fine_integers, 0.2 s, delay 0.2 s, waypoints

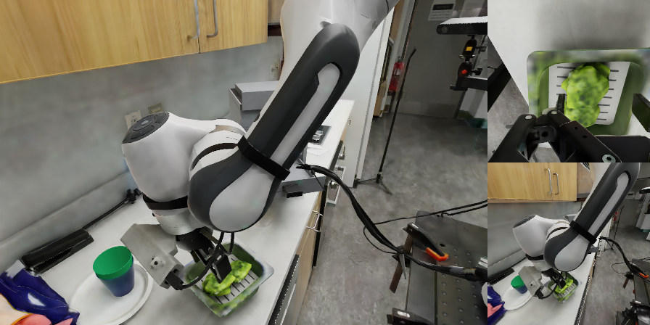R 527 265 99, -4 -20 -98, 99 -13 -1, 73. Camera 241 512 545, 53 -70 -47, -80 -59 -3
52700,26523,9871,22586,19763,-2430,7252

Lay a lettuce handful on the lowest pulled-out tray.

52093,26733,10348,23396,19116,-2035,7244
